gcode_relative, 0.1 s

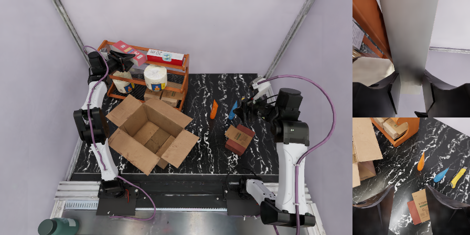R 263 -238 353, 75 52 -42, 57 -82 1, 49. L 593 251 315, 80 -59 -11, 10 -6 99, 33. Camera -159 2 975, 51 3 -86, 1 -100 -2

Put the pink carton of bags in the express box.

T1 G91 G1 X0.0 Y0.0 Z0.0 A0.0 B0.0 C0.0 S49.0
T2 G91 G1 X-10.6 Y2.6 Z5.7 A0.0 B-0.3 C0.0 S0.0
